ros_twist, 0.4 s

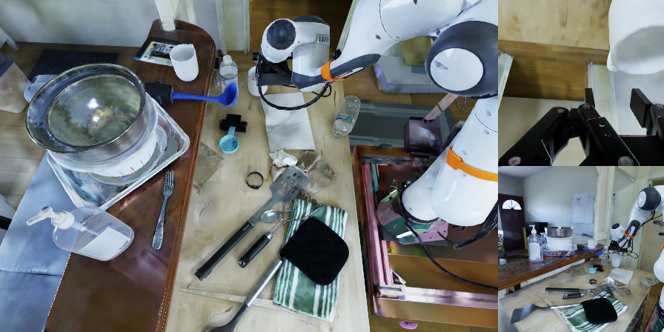R 471 -485 156, 5 -62 -78, 99 12 -2, 43. Camera 475 308 862, 4 -45 -89, -100 -9 0

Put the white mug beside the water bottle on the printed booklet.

twist: {linear: {x: -0.002, y: -0.001, z: 0.000}, angular: {x: 0.00, y: 0.00, z: 0.00}}
gripper: {position: 0.042}
